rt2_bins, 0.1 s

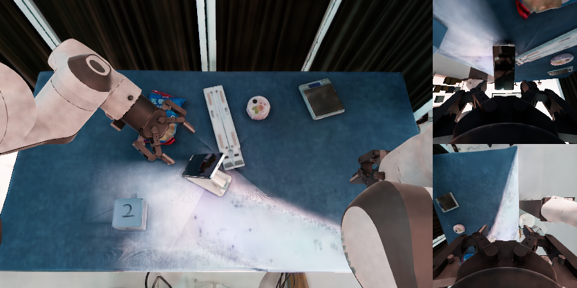R 329 -247 312, -1 0 -100, -100 0 1, 85. L 486 96 143, -35 -74 -57, 90 -43 -1, 85. Camera 208 -5 843, 38 2 -92, 7 -100 1

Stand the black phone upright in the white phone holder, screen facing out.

0 128 128 128 128 128 128 0 128 128 128 128 128 128 0
